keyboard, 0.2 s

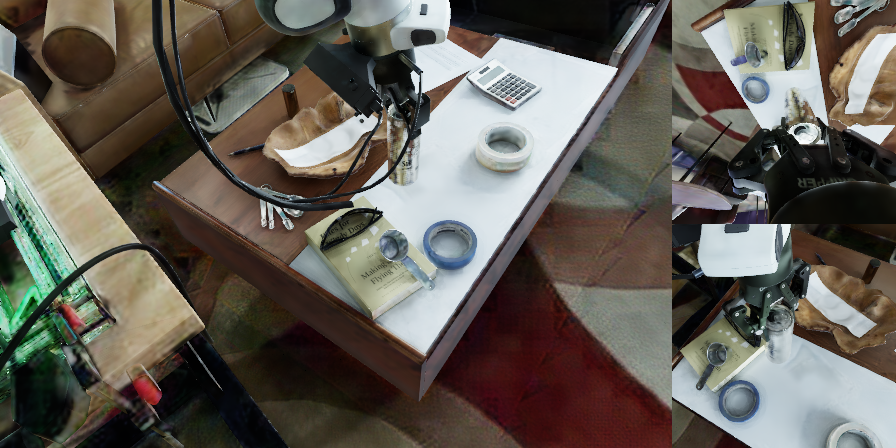R 54 506 595, 17 98 9, -51 1 86, 53. Camera 721, -9 78 61, 99 11 0

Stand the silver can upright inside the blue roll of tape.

> d28 f3 s43 e4
